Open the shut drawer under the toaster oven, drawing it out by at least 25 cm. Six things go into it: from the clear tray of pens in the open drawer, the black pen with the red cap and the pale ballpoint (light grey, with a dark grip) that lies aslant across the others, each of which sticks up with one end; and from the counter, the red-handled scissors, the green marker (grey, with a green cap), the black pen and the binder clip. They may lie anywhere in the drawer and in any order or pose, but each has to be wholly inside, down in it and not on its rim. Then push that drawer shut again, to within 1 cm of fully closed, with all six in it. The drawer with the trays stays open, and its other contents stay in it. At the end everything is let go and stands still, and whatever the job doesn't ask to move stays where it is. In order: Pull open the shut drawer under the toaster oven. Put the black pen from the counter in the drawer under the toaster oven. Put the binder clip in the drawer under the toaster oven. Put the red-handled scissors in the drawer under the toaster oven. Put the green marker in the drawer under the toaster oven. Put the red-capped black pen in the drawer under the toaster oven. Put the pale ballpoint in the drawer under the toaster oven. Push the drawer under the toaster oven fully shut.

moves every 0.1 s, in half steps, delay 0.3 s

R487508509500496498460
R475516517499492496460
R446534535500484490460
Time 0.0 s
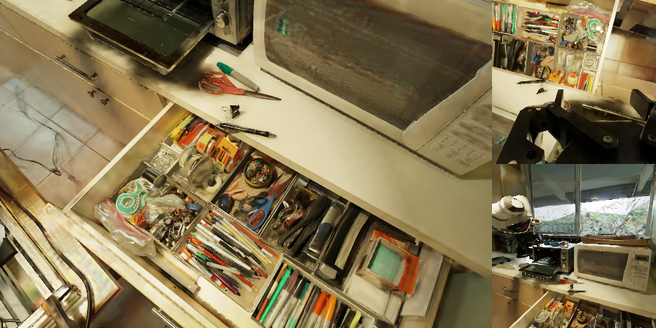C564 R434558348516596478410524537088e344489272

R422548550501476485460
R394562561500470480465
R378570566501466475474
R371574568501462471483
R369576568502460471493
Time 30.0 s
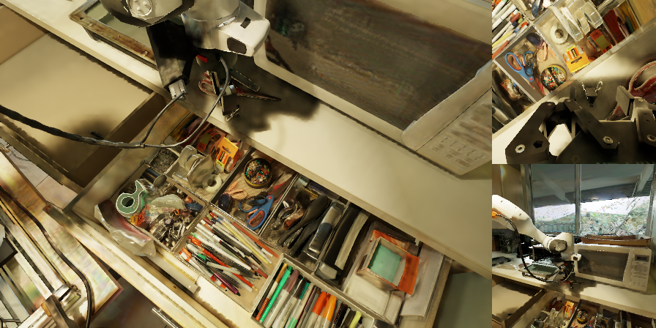C564 R490615346500600501467499594058e386503305

hold
R500514500
R500530500
R500538500
R500542500
R502540502
R505538503
R505534503
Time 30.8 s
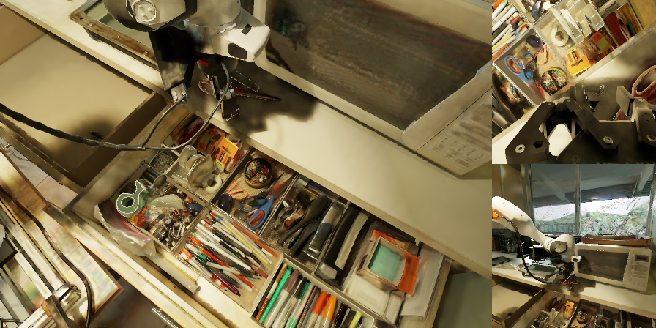C564 R489618346498600500468500595058e387504306

R502532502
R502526502
R502522500
R500514500
R500510500
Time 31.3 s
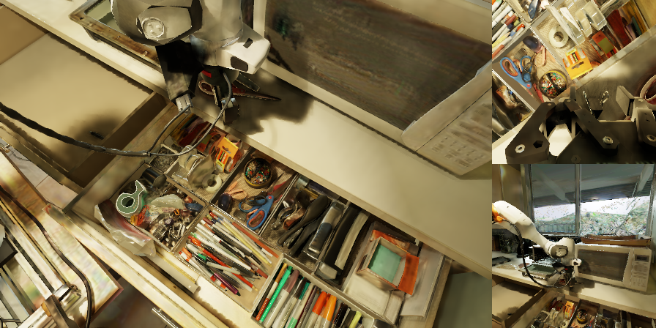C564 R489625346498600499468500595058e390506308

R500506500
R500504500
R500504500
R500504500
R498504498
R496502499
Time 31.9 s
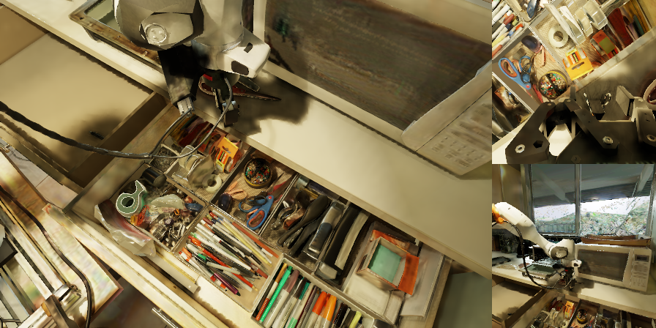C564 R490626346498600500468500595058e390507308

R496500499
R496496499
R496494501
R496494501
R496494501
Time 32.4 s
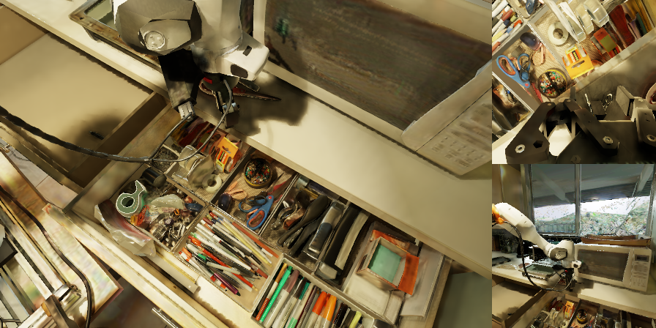C564 R490627346500600500468500595058e390507308

R496496499
hold
hold
hold
hold
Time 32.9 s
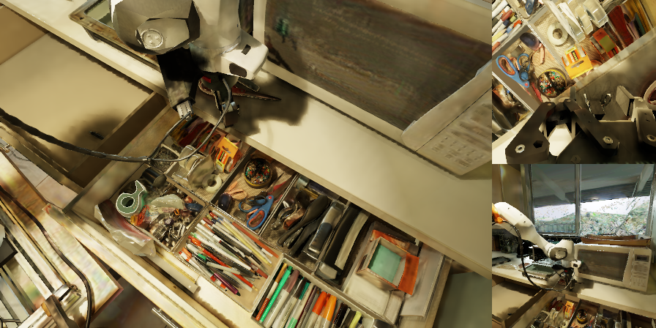C564 R489627346500600501468499595058e390506308

hold
R502500500498500500460
R502500500498500500460
R502500500498500500460
R502500500498500500460
R502500500498500500465
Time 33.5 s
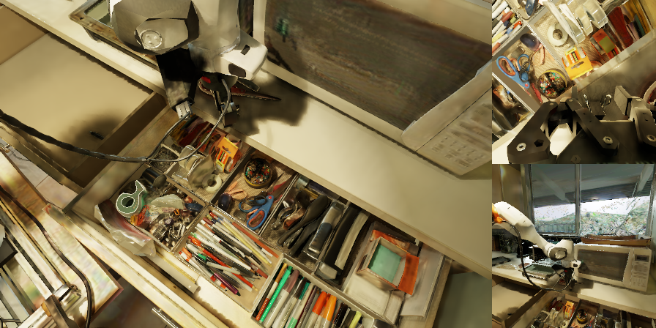C564 R489627346500600501468499595050e390506307

R502500500498500500468
R502500500498500500471
R502500500498500500475
R502500500498500500477
R502500500498500500477
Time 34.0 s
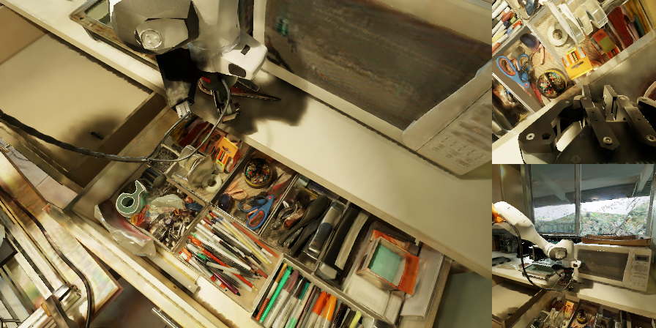C564 R489627346500600501468499595023e390506307

R502500500498500500477
hold
hold
hold
hold
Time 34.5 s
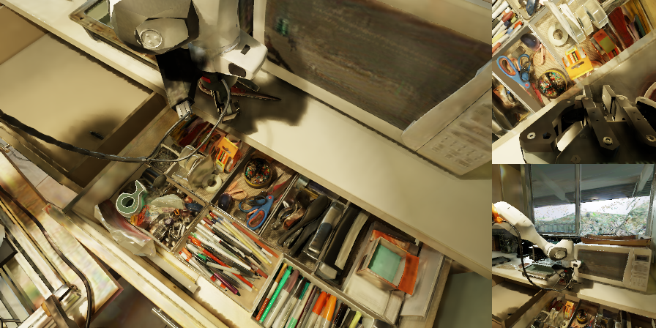C564 R489627346500600501467499594023e390506307

hold
R502504502
R502504502
hold
hold
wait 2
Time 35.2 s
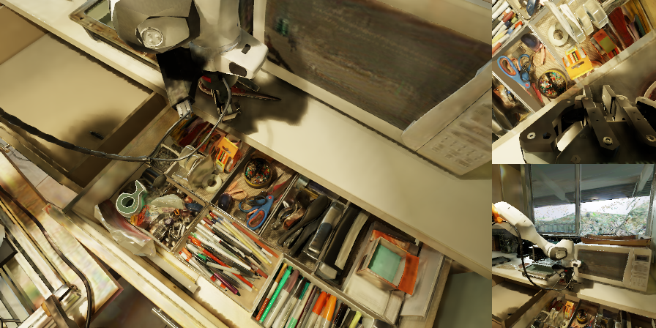C564 R489626346500600500468500595023e390506308

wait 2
R498484498
R498466498
R491428498
R481394498
R448388496500506500490
R418394496500514502490
R371432495498522502490
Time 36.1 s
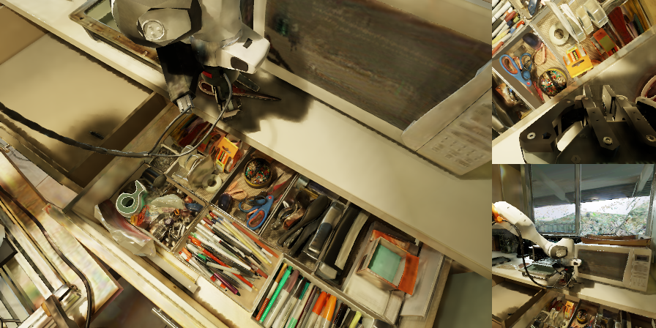C564 R490621346500600499468501595023e388505306

R331466492496528503490
R301494494496532503490
R285504495496534503490
R282508502498532502490
R285508505500532500490
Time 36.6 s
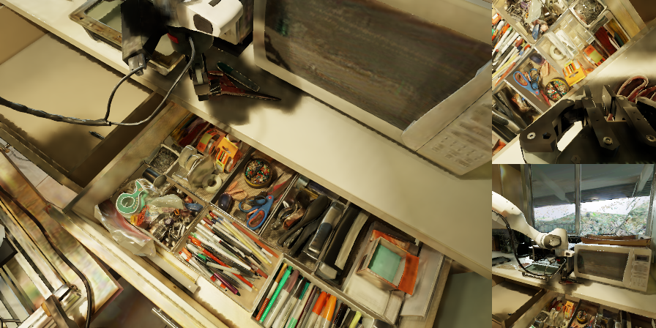C564 R472609347498600494481505598023e376497299

R290510510502530498490
R295512513502530498490
R298514517502530498490
R300518521502530498490
R305520522502530498490
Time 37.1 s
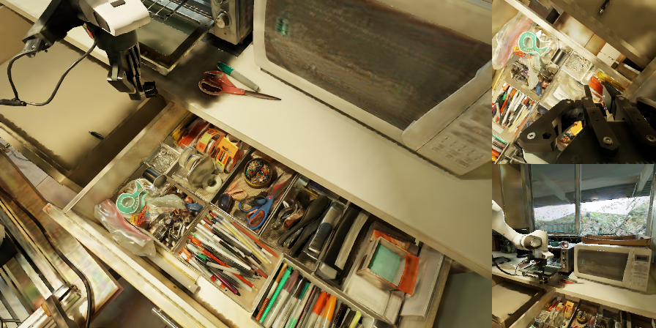C564 R435612351493599489503512599023e362490287

R305522524502532498490
R305522526502532500490
R307522525500534502490
R312532527500536502490
R317542525500538502490
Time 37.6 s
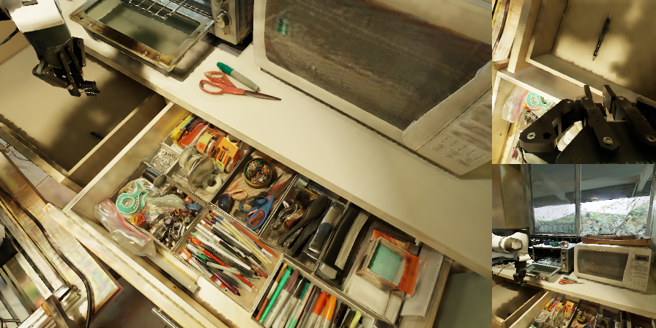C564 R400616357492598485522517596023e352489281

R337574522500534502490
R355604518500532502490
R392642513500522502490
R424672507501514504490
R458690502501508504490
